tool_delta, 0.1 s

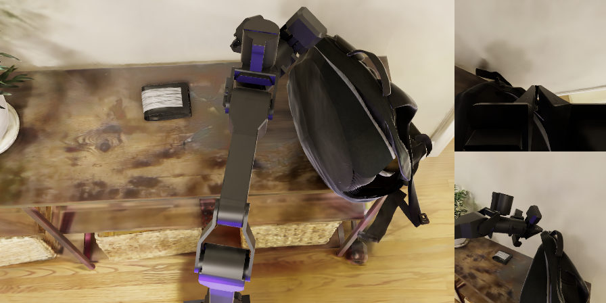R 135 880 626, 50 33 80, 49 -87 5, 3. Camera 1530, 0 92 40, 100 0 0

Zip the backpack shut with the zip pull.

R499488513502499489497
